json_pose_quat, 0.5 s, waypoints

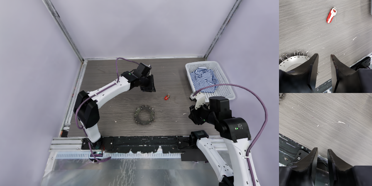R 117 -257 195, 56 32 -76, 50 -87 0, 19. L 305 -54 162, 34 -54 -77, -19 -84 50, 23. Camera -112 15 856, 49 2 -87, 0 -100 -3
{"right": {"position": [0.117, -0.257, 0.195], "rotation": [0.087, -0.907, -0.243, -0.332], "gripper": 0.019}, "left": {"position": [0.305, -0.054, 0.162], "rotation": [0.277, 0.940, -0.045, 0.196], "gripper": 0.023}}

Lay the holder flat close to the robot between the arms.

{"done": true}
